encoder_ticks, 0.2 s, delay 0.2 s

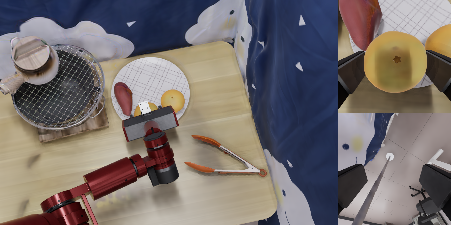R joints 137 -57 50 116 64 -123 -158, 289 -433 206, -1 0 -100, 61 -79 0, 78. L joints -109 -120 153 -44 30 73 -89, 490 81 44, 54 10 -84, 24 -97 4, 78. Camera 48 39 1259, 35 -2 -94, -6 -100 0
3607,1401,2612,3373,2779,650,254,78,811,688,3786,1543,2386,2876,1034,78

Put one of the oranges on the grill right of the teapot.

3607,1401,2612,3373,2779,650,254,78,802,681,3773,1583,2394,2849,1025,78
